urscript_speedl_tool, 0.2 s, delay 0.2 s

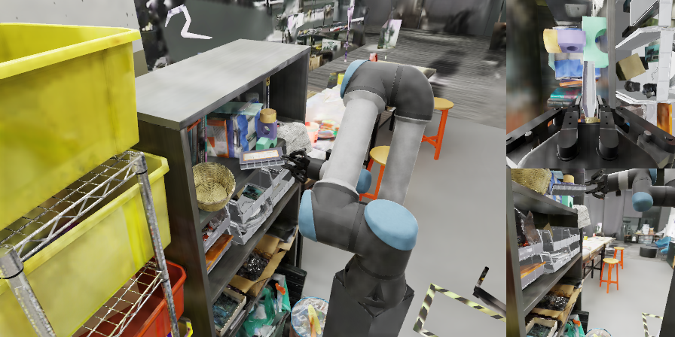R 116 642 1032, -77 14 62, 11 99 -9, 24. Camera 721, 0 54 84, 100 0 0

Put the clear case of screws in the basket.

speedl(in_tool([-0.126, -0.181, -0.027, -0.17, -0.18, -0.28]), a=5)
rq_move(255)
